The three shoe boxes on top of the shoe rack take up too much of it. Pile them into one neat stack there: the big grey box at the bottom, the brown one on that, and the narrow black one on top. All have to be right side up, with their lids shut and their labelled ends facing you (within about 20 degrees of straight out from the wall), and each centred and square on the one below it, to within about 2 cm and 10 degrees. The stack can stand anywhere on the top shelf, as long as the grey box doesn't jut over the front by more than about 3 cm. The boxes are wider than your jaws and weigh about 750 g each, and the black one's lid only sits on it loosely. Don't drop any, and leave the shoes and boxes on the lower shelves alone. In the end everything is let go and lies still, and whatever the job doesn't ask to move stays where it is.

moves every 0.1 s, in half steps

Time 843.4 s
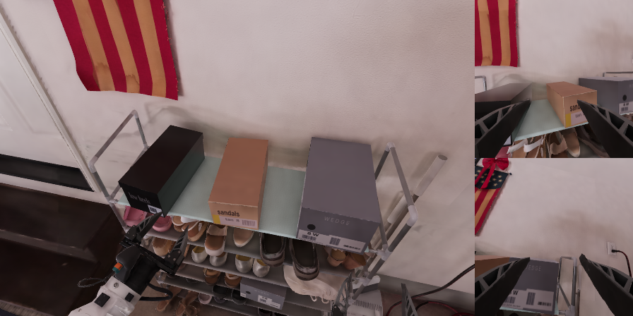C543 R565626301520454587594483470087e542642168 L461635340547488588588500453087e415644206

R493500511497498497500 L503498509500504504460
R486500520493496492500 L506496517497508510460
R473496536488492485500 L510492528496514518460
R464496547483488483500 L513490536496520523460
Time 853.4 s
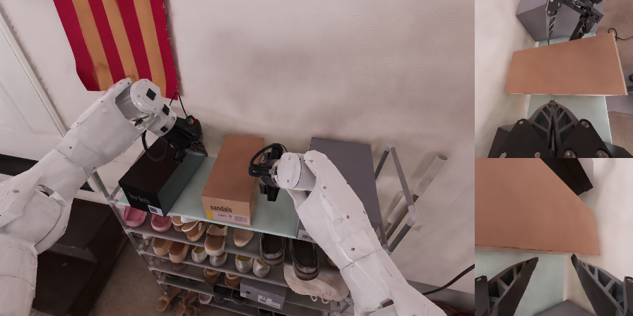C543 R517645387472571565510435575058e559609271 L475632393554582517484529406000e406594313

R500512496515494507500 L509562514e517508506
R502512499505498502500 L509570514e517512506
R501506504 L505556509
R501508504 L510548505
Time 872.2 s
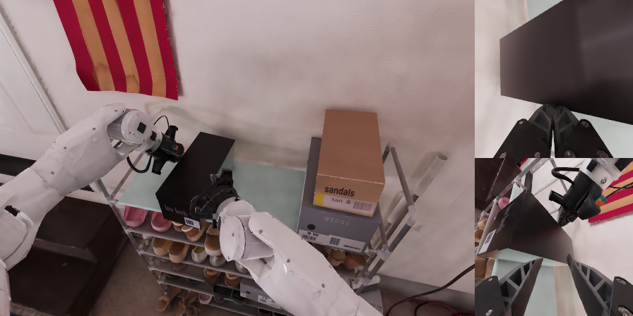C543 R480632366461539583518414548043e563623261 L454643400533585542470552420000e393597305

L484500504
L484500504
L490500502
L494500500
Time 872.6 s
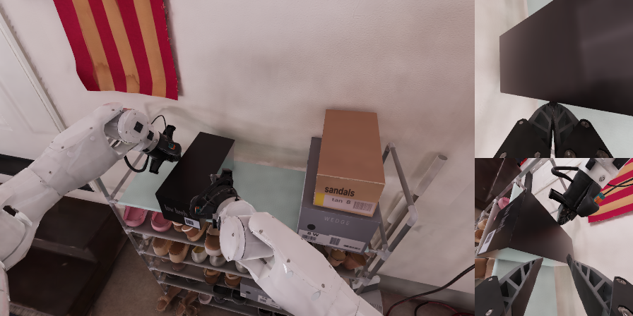C543 R480632366461539583518414548043e563623261 L452643401533585542470552420000e392597305

L496500500
hold
hold
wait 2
R501504502 L499502496502502495500
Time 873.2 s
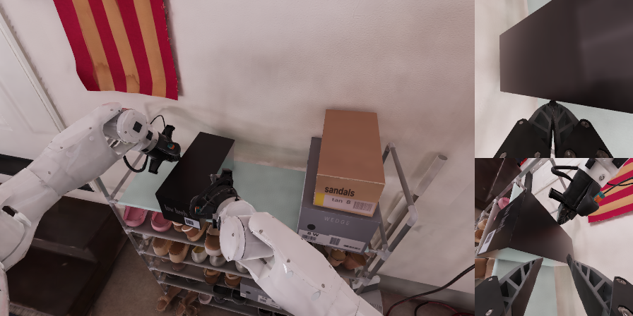C543 R480632366461539583518414548043e563623261 L452643401534584542471552420000e391597304

R501508504 L497506492504506488500
R503512509501500502500 L496512489508512482500
R504514511 L496514484511514479500
R507520514501498502500 L493516481511514477500
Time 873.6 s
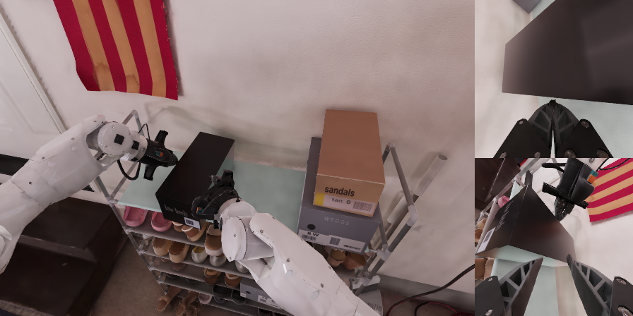C543 R481634368460538583518414548043e562624261 L450645398549575544472561426000e385599299

R509522518 L498516482510516475500
R515536529 L496522484511516477500
R516544537499500503500 L493524488509514478500
R518552544 L495522498504506488500
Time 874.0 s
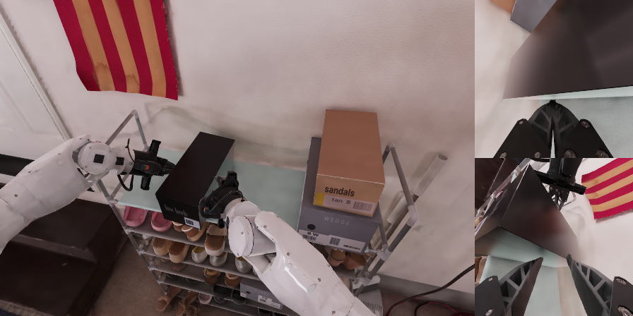C543 R483641374458537583518414548043e560626261 L450649395565563543476570433000e381601294

R520556548 L496520506
R514544539 L504512505
R512540534 L506514504
R511538536 L507514506
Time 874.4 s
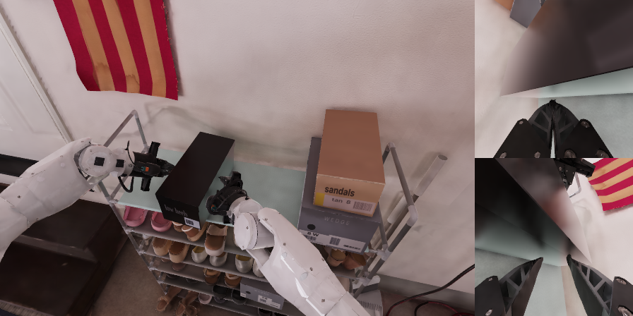C543 R485650382458537583519414548043e556627263 L450651397565562543476571434000e381601294

R505530530 L513512501
R494518524 L519508495
R483502513502498499500 L523504492500502500500
R484494504 L526504490499504498500
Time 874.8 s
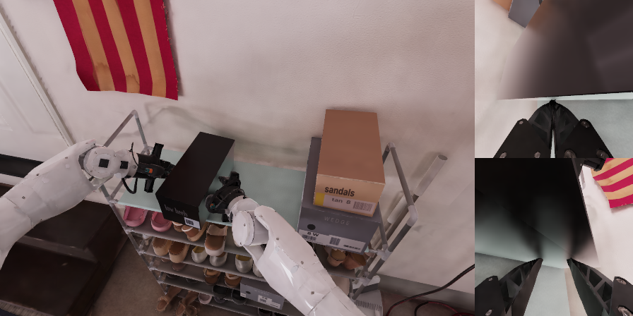C543 R483654385458538583518414548043e552627265 L452652396566562543476571434000e382602295

R485492501503498501500 L523502492
R484492502 L520502491500504500500
R481490501 L522502490
R478490498501496502500 L526500488499506498500
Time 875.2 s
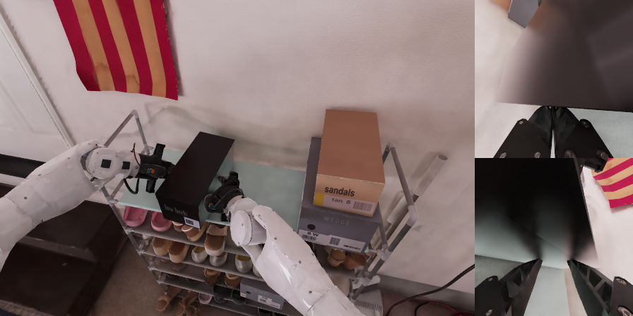C543 R483654386459537583519414548043e551627265 L453652396565562543476571434000e382602295

R478482498501494502500 L526494488500506496500
R478476498503494503500 L526488490500506496500
R478466498503496503500 L526478490501506497500
R477456500506496504500 L526468490501506497500
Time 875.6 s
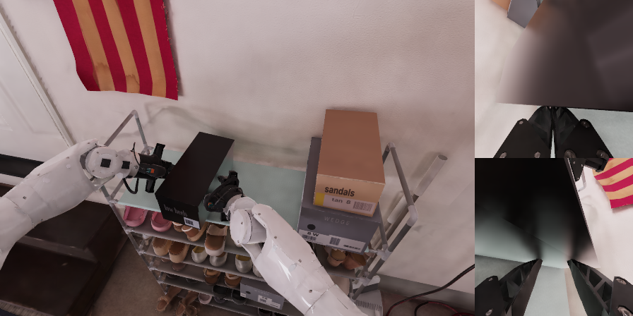C543 R483653386459538582518415549043e551626266 L453652396565563543475570433000e382602295

R479440501506494504500 L530452493502506495500
R481434501506494504500 L531444493502506493500
R480448499505496502500 L530458493502506495500
R478468498505496502500 L529478492502506495500
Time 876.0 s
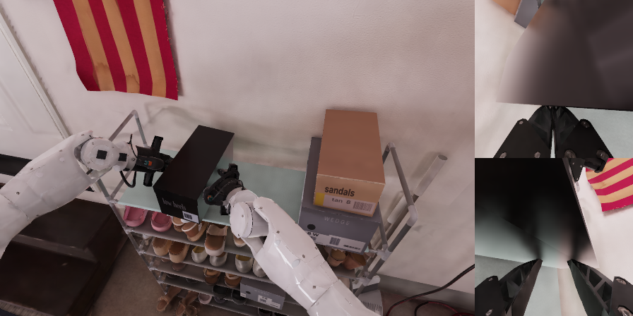C543 R483647386458538583518414548043e552624267 L453645396565563543476571433000e381600295

R478478498503496503500 L528488490502506495500
R478478498503494503500 L528488490502506495500
R478478498503494503500 L528490490500506496500
R478478498505496502500 L529490492500506496500
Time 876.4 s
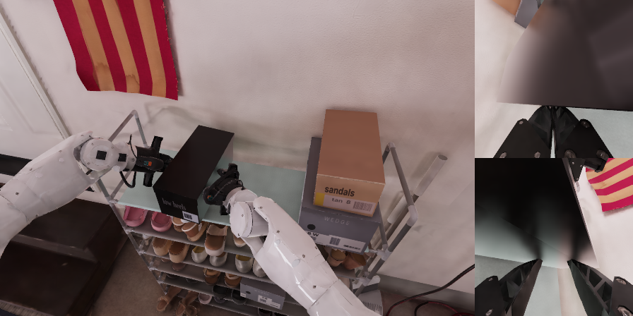C543 R483647386458538583518414548043e552624267 L453645396565562543476571434000e381600294

R480478497505496502500 L529490492500506496500
R478478498503494503500 L529488492500506496500
R478480498503494503500 L529488492500506496500
R478480498503496503500 L529488492502506495500
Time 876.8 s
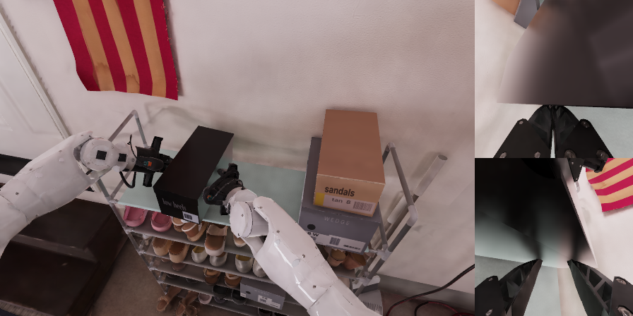C543 R483646386458538583518414548043e553624267 L453646396565563543476571433000e381600294

R480480497506496504500 L530488493502506495500
R478480498506494504500 L529488492502506495500
R478480498503494503500 L529490492501506497500
R480480497503496503500 L529490492501506497500
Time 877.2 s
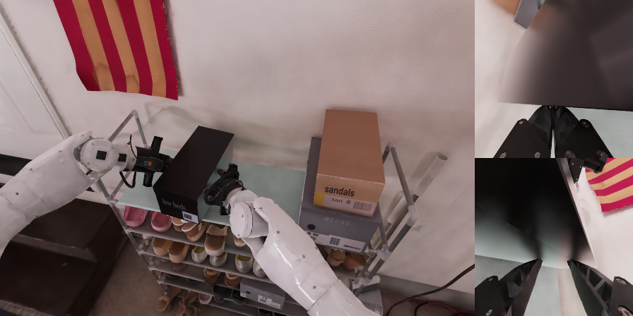C543 R483647386458538583518414548043e553624267 L453646396565562543476571434000e381600294

R480478499503496503500 L529488492500506496500
R480478499503496503500 L531488491502508495500
R480480499503496503500 L531488491502506495500
R478480499503496503500 L529488492500506496500
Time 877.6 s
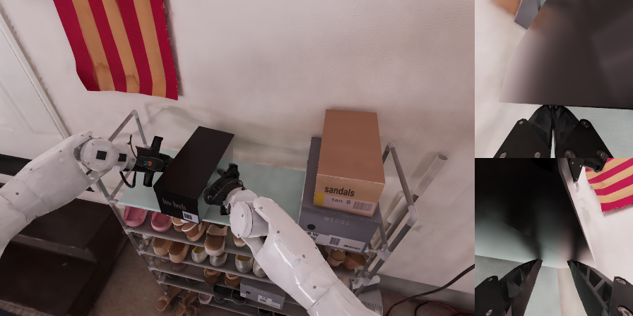C543 R483647386458538583518414548043e553624267 L453645396565562543476571434000e381600294

R478480498503494503500 L529490492500506496500
R478478498505494502500 L529488492502506495500
R478478498505494502500 L530488493502506495500
R478480498503496503500 L529490492500506496500
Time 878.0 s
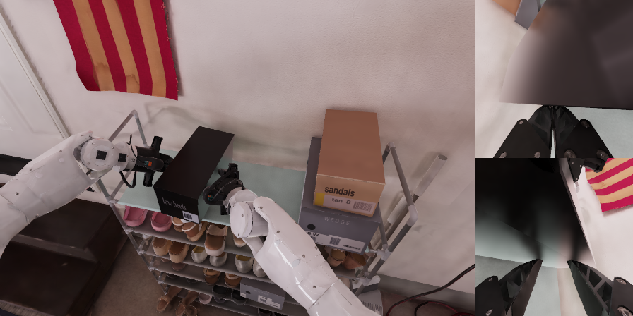C543 R483646386458538583518414548043e552624267 L453645396565562544476571434000e381600294

R478480498503496503500 L528490490500506496500
R478480498503494503500 L529488492500506496500
R478480498503494503500 L529488492500506496500
R478478498505496502500 L529488492502506495500
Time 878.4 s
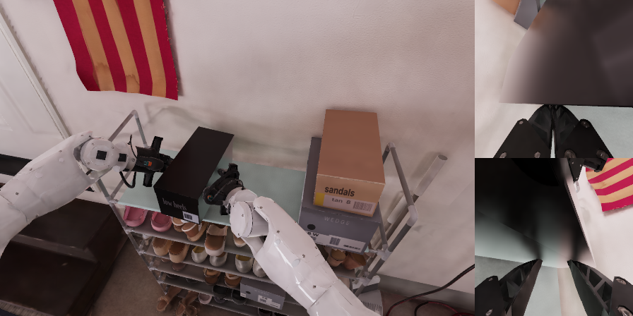C543 R483647386458538583518414548043e552624267 L453645396565562543476571434000e381600294

R480478497505496502500 L529488492502506495500
R478480498503494503500 L529490492500508496500
R478480498503494503500 L528490490500508496500
R480480497503496503500 L529488492500506496500
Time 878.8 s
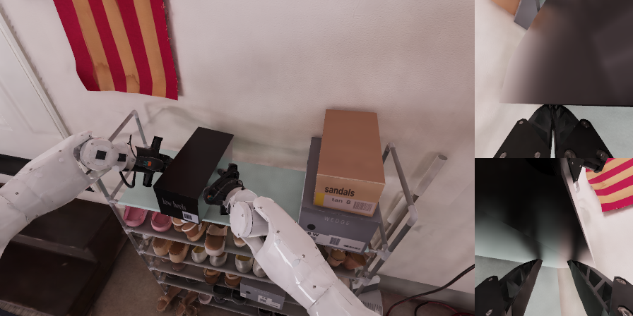C543 R483647386458538583518414548043e552624267 L453646396565563543476571434000e381600295

R480480497503496503500 L531488493502506495500
R480480497505496502500 L530488493502506495500
R480480497505496502500 L529488492502506495500
R480480497503494503500 L531490491501506497500
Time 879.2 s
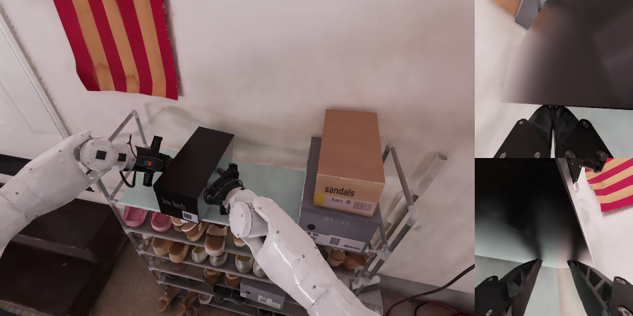C543 R483646386458538583518414548043e552624267 L453645396565562543476571434000e381600295

R480482497503494503500 L530490489501506497500
R480480499503496503500 L531488491500506496500
R480480499503496503500 L531488491502508495500
R480480499503496503500 L531488491502508495500
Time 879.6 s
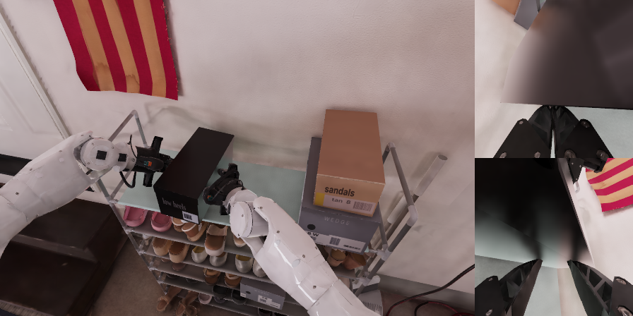C543 R483646386458538583518414548043e553624267 L453645396565563543476571434000e381600295

R480480499505496502500 L529488492502506495500
R478480498505496502500 L529488492500506496500
R478480498503494503500 L529490492500506496500
R478480498503494503500 L529488492500506496500
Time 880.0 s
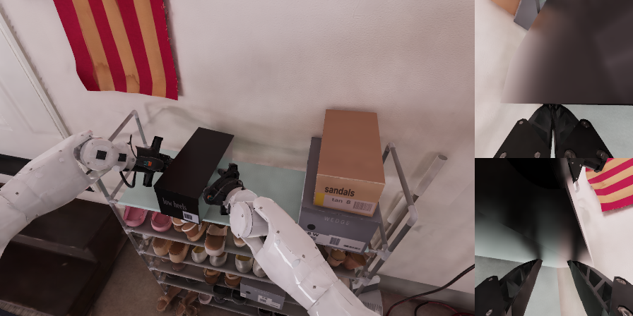C543 R483646386458538583518414548043e553624267 L453645396565563543476571434000e381600295

R478480498503494503500 L529488492502506495500
R478480498503496503500 L529488492502506495500
R478480498503496503500 L529488492500506496500
R478480498503496503500 L529488492500506496500
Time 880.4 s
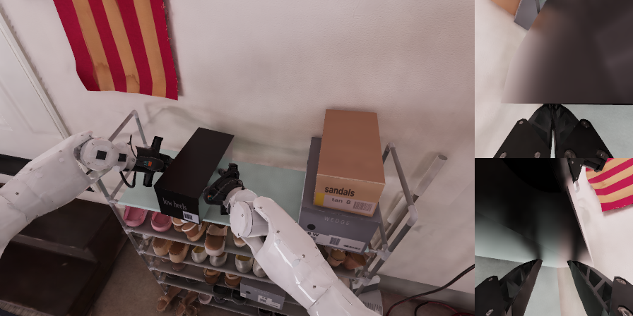C543 R483646386459538583518414548043e553624267 L453645396565563543476571434000e381600295

R478480498503494503500 L529488492500506496500
R478480498503494503500 L530488493502506495500
R478480498503494503500 L530488493502506495500
R478480498503496503500 L529488492502506495500
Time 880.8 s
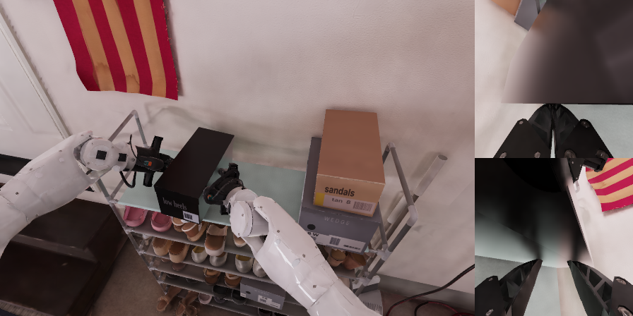C543 R483646386458538583518414548043e553624267 L453645396565562543476571434000e381600295

R477480496503496503500 L529490492500506496500
R477480496503494503500 L529490492500506496500
R477480496506494504500 L527490492500506496500
R478480498506494504500 L529488492500506496500
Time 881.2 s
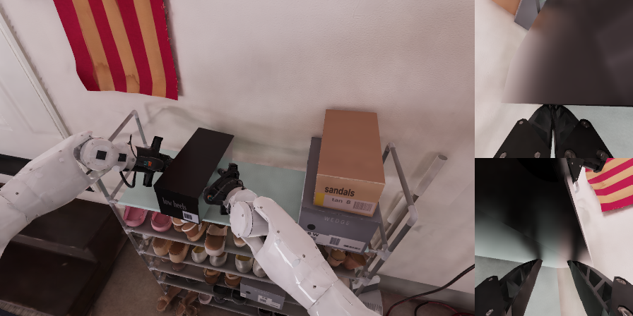C543 R483646386458537583518414548043e553624267 L453645396565563543476571434000e381600295

R478480498503496503500 L529488492502506495500
R480480497503496503500 L529488492502506495500
R478480498503496503500 L529488492500506496500
R478480498503494503500 L529490492500506496500
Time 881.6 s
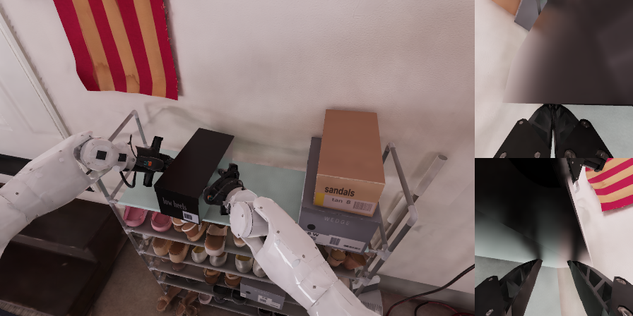C543 R483647386458538583518414548042e552624267 L453645396565562543476571434000e381600295

R478478498503494503500 L529488492500506496500
R479462495503494503500 L531472491500506496500
R481446494505496502500 L534456488502506495500
R493422492505496502500 L546430485504506494500
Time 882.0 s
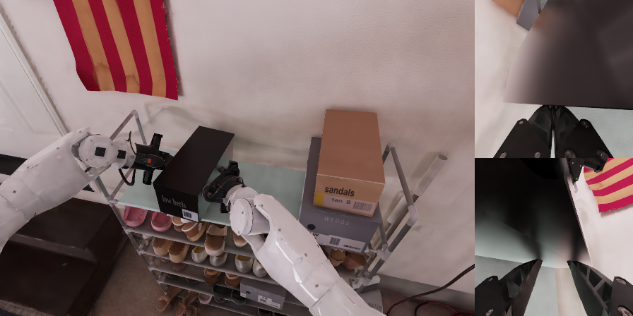C543 R483644386459538583518414548042e553623267 L453643396565563543476571433000e381600294

R502410489505494502500 L553418481502508495500
R519396489505496502500 L569404479502508495500
R531394485504496500500 L579402477502506495500
R544394486506496500500 L591402475504508492500
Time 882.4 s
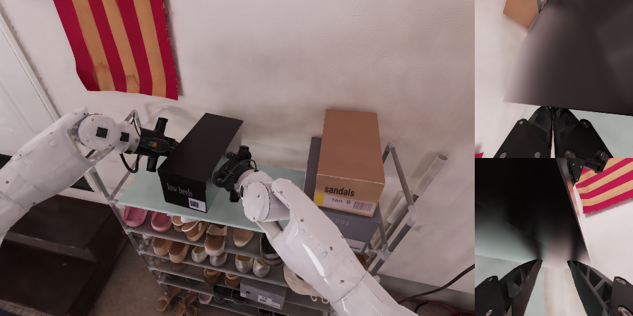C543 R490629383458539582517415549042e560617266 L460628394565563543477570433000e382597296

R548400487506496500500 L595406474504508492500
R553404487504496500500 L597410475502508495500
R555406486504494500500 L599414474502508495500
R557408486506494498500 L599416474504506494500e548500538
